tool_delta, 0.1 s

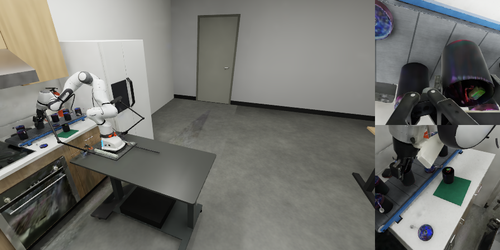R -1416 750 1532, -47 88 -4, -5 -7 -100, 62. Camera 1081, 0 45 89, 100 0 0

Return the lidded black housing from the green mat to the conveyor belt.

R582466468515506504461
